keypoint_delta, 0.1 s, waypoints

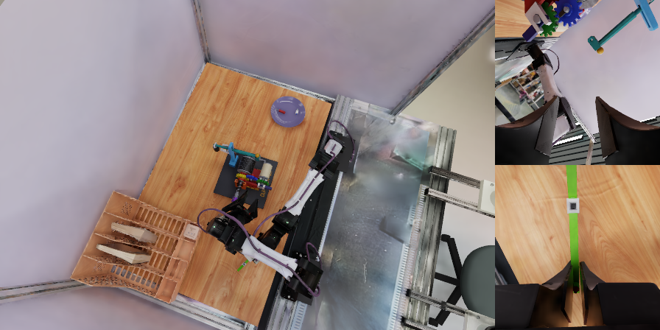R 37 1287 22, -54 66 -52, -70 -1 72, 9. L 10 1118 218, 24 49 84, -66 -55 51, 47. Camera 1349, 0 95 30, 100 0 0

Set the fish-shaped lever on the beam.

R500499500494500506507500494 L501505503523491500532475498
